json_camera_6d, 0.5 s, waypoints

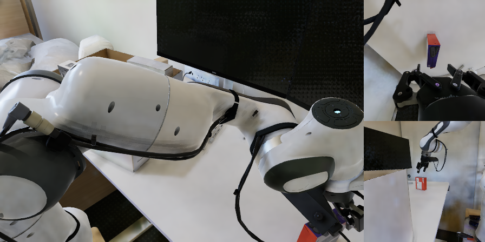R 350 209 661, 34 65 68, -44 -53 73, 88. Camera 734, 0 -80 -59
{"arm": {"position": [0.350, 0.209, 0.661], "rotation": [-0.832, 0.544, -0.105, -0.439, -0.531, 0.725], "gripper": 0.088}}

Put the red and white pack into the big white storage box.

{"arm": {"position": [0.359, 0.265, 0.712], "rotation": [-0.824, 0.552, -0.126, -0.464, -0.531, 0.709], "gripper": 0.088}}
